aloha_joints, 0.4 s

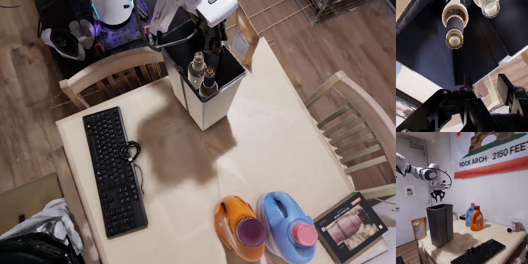R joints 15 -5 0 -110 13 117 -44, 557 196 402, 15 24 -96, -80 60 2, 37. Camera 897 -20 1023, -25 11 -96, 42 91 -1
[0.268, -0.092, -0.004, -1.921, 0.225, 2.042, -0.765, 0.42]

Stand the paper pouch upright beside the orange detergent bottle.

[0.298, -0.215, 0.120, -2.096, 0.103, 2.175, -0.300, 0.43]
